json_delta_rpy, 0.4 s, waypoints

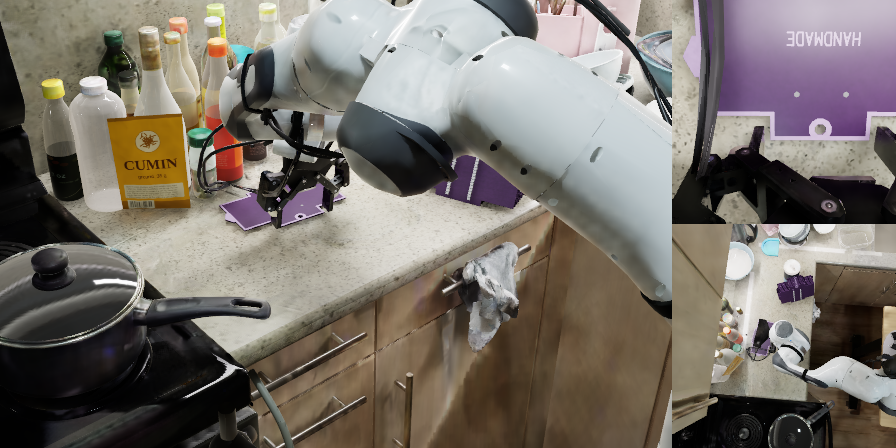R 744 -73 7, 17 -1 -99, -11 -99 0, 88. Camera -243 638 764, 66 -52 -54, -62 -78 0

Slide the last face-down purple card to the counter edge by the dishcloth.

{"arm": {"position": {"x": 0.6, "y": 0.1, "z": -1.1}, "rotation": {"roll": -0.2, "pitch": 0.1, "yaw": 0.0}, "grip": 0.97}}
